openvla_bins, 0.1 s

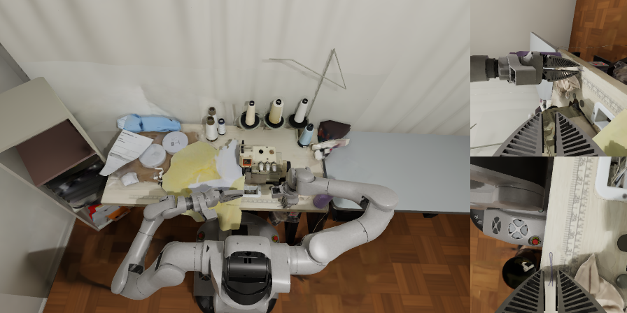R 258 255 1382, -2 52 85, -10 -85 52, 16. L 25 176 1242, 91 -12 40, -27 57 77, 16. Camera 1324, 2 -52 -85

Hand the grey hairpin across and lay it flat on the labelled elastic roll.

128 128 128 128 128 128 33 128 128 128 128 128 128 33
